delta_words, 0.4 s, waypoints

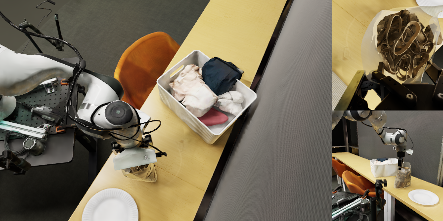R -118 877 266, 0 100 1, -98 1 -21, 82. Camera 1059, 0 89 45, 100 0 0

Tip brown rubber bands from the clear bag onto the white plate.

R left 2 up 1 tipaway 0 close 40
